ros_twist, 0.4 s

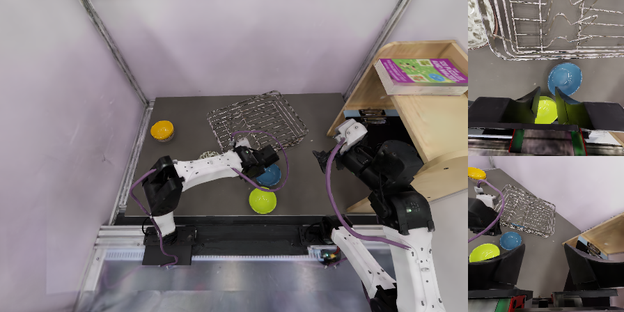R 219 -243 344, 88 41 -25, 48 -80 36, 89. L 240 -28 102, 54 1 -84, 36 -90 22, 32. Camera -111 19 854, 49 3 -87, 0 -100 -4

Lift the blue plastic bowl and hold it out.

right_twist: {linear: {x: 0.000, y: 0.000, z: 0.000}, angular: {x: 0.00, y: 0.00, z: 0.00}}
right_gripper: {position: 0.089}
left_twist: {linear: {x: 0.000, y: -0.002, z: -0.001}, angular: {x: 0.00, y: 0.00, z: 0.00}}
left_gripper: {position: 0.031}
